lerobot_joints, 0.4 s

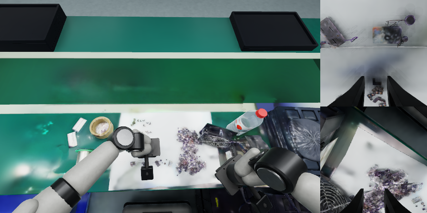R joints -72 53 -80 -96 -94 -66 -6, 378 -222 122, 0 0 -100, -55 83 0, 22. L joints -54 13 -66 -58 -52 -46 -57, 474 41 14, 0 0 -100, -5 100 0, 24. Camera 377 3 666, 43 -3 -90, -2 -100 2
{"right_j1.pos": -71.8, "right_j2.pos": 52.6, "right_j3.pos": -79.7, "right_j4.pos": -95.9, "right_j5.pos": -94.1, "right_j6.pos": -66.0, "right_j7.pos": -5.5, "right_grip.pos": 24, "left_j1.pos": -54.3, "left_j2.pos": 13.1, "left_j3.pos": -66.0, "left_j4.pos": -57.7, "left_j5.pos": -52.2, "left_j6.pos": -45.9, "left_j7.pos": -57.1, "left_grip.pos": 27}

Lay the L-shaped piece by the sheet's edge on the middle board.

{"right_j1.pos": -71.8, "right_j2.pos": 52.6, "right_j3.pos": -79.7, "right_j4.pos": -95.9, "right_j5.pos": -94.1, "right_j6.pos": -66.0, "right_j7.pos": -5.5, "right_grip.pos": 25, "left_j1.pos": -53.7, "left_j2.pos": 12.7, "left_j3.pos": -65.9, "left_j4.pos": -56.9, "left_j5.pos": -53.2, "left_j6.pos": -45.8, "left_j7.pos": -56.7, "left_grip.pos": 27}
